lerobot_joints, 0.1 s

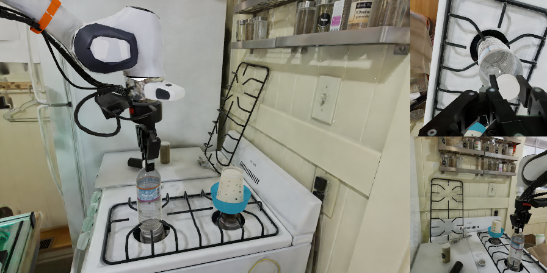R joints 11 -22 -9 -150 -4 129 2, 401 12 208, 0 0 -100, -4 100 0, 27. Camera 286 -534 478, 42 84 -33, 90 -43 4
{"j1.pos": 11.2, "j2.pos": -21.6, "j3.pos": -9.4, "j4.pos": -150.2, "j5.pos": -4.4, "j6.pos": 128.6, "j7.pos": 1.8, "grip.pos": 31}

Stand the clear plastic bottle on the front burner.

{"j1.pos": 11.2, "j2.pos": -21.6, "j3.pos": -9.6, "j4.pos": -150.6, "j5.pos": -4.5, "j6.pos": 129.1, "j7.pos": 1.8, "grip.pos": 77}
